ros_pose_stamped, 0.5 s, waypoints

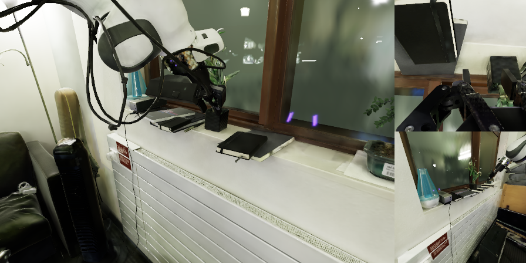R 645 -121 113, 60 7 -79, -10 99 1, 44. Camera 191 -484 264, 69 63 -35, 67 -74 -2
pose: {position: {x: 0.6449, y: -0.1208, z: 0.1132}, orientation: {x: -0.046, y: 0.946, z: 0.021, w: 0.321}}
gripper: {position: 0.0438}

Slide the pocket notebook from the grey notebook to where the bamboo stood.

pose: {position: {x: 0.5708, y: -0.2229, z: 0.1094}, orientation: {x: -0.070, y: 0.972, z: 0.019, w: 0.225}}
gripper: {position: 0.0445}
